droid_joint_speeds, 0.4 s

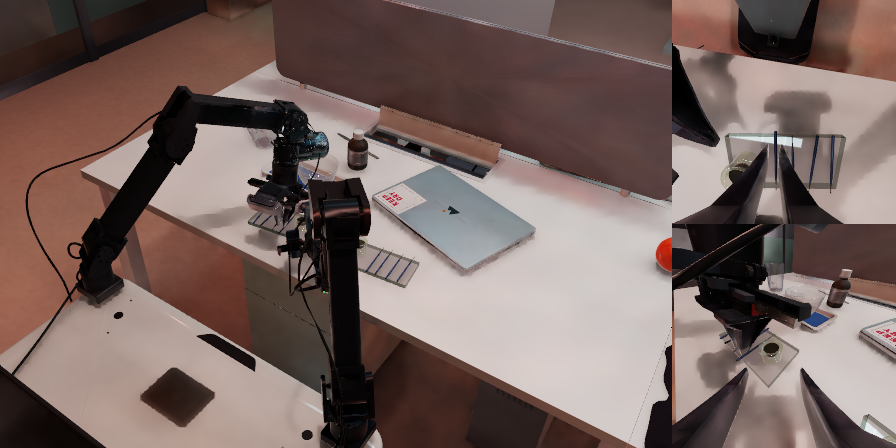R joints 39 118 42 60 -9 -3, 358 29 48, 63 72 -28, 75 -66 0, 58. L joints -24 133 113 -80 7 148, 357 108 37, -24 -4 -97, -12 99 -1, 14. Camera -508 -617 940, 65 43 -63, 56 -83 0

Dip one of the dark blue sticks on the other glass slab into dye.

[0.00, 0.00, 0.00, 0.00, 0.00, 0.00, 0.34, -0.03, -0.17, -0.24, 0.34, -0.17, -0.06, 0.85]
